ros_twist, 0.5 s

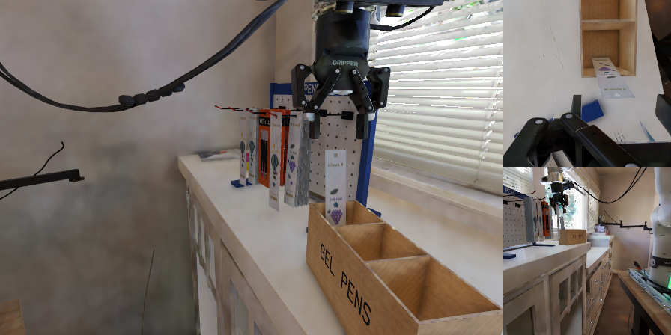R 534 -254 207, -10 -12 -99, -81 58 2, 70. Camera 163 -463 272, 66 70 -27, 73 -68 0

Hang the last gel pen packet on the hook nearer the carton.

twist: {linear: {x: -0.003, y: -0.006, z: -0.034}, angular: {x: 0.01, y: 0.00, z: 0.01}}
gripper: {position: 0.070}
